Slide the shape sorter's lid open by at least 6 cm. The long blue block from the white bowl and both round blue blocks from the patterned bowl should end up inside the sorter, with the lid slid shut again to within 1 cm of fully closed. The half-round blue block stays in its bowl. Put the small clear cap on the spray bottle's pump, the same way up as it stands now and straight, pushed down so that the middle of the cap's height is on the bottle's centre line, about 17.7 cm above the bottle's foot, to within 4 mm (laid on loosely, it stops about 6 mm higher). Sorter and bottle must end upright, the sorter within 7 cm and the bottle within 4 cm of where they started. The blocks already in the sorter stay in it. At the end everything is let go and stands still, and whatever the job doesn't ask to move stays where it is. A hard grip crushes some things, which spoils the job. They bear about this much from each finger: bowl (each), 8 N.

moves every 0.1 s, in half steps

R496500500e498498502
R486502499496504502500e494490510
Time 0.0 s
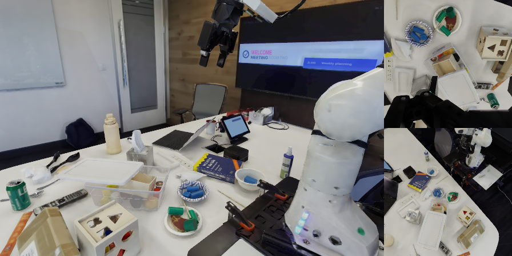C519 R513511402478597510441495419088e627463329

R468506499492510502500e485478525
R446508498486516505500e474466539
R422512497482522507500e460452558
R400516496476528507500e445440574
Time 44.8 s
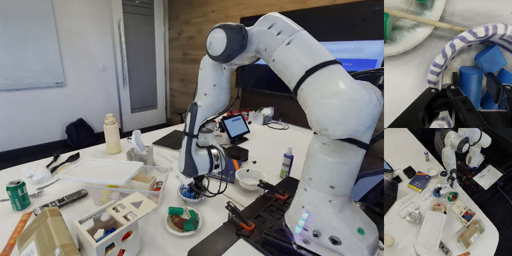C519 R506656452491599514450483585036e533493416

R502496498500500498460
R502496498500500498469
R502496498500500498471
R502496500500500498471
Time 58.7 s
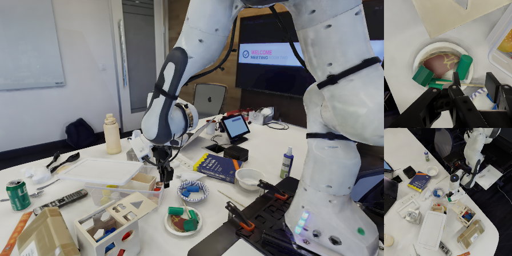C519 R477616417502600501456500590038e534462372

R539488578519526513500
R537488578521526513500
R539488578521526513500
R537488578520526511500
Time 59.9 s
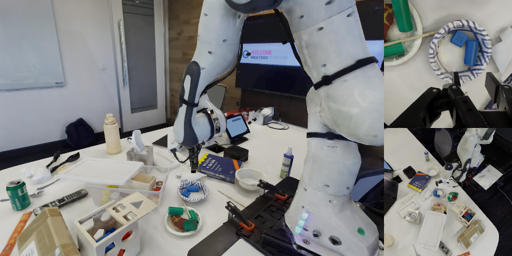C519 R505618449499597524492476597038e534464379

R511568564520518503500
R498572550518514503500
R484568543516512503500
R473550535512508505500
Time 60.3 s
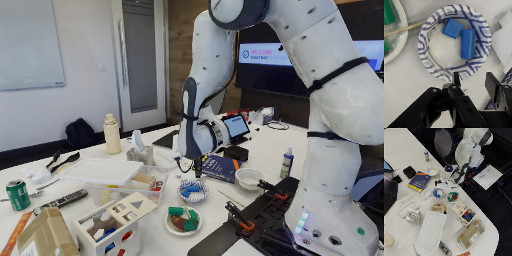C519 R509627452502596528498472596038e528471384

R471544533512506505500
R469536531510504506500
R471534529510504506500
R471532527510504506500
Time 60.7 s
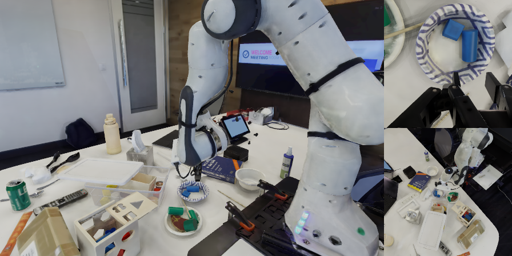C519 R509631453503595530500470595038e525476386

R471530527510504506500
R471530527508504506500
R473530525508502506500
R473528525508502506500
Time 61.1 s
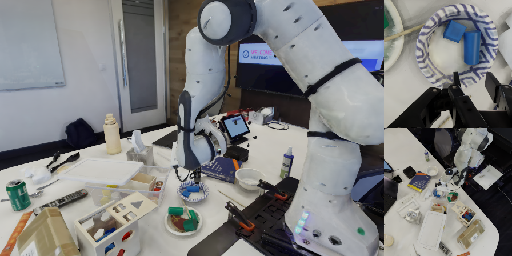C519 R509634453503595530501470595038e523478387

R475522525508502508500
R473518525508502508500
R473512525508502506500
R473510525508502506500
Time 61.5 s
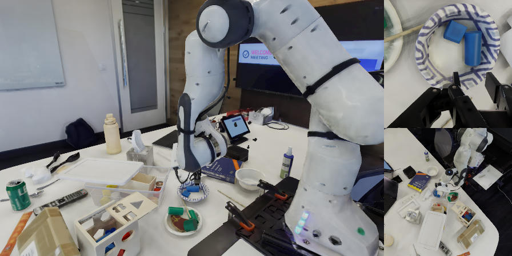C519 R509636453503595531501469595038e523480388

R473508523508502506500
R475508523508502506500
R479510517506500504500
R487510513
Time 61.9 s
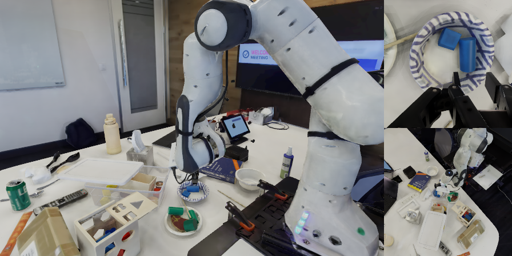C519 R506636456502594533502467594038e522482388

R492506506
R498502504
hold
R502496500
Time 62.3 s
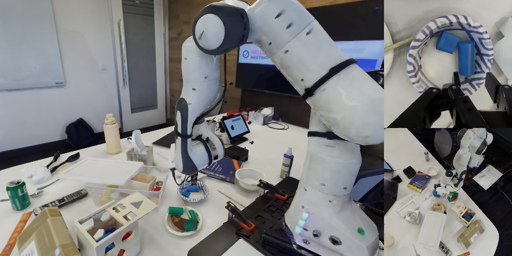C519 R506637457501594534502466594038e521483388

R502496498
R500496496
R500496496
R500496496
R500494498
R500494498
R500494498
R498516506500496500500
R499540516500492500500
R497560524500488500500
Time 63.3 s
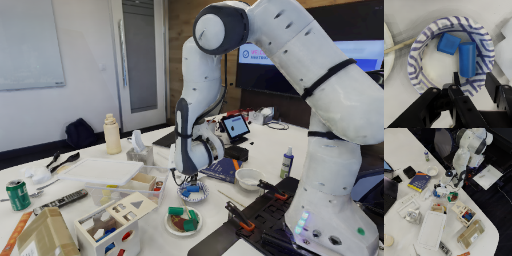C519 R505639456500594534502466594038e521484390

R499572532500486498500
R501568532500486498500
R499564528502490498500
R497556522502492498500
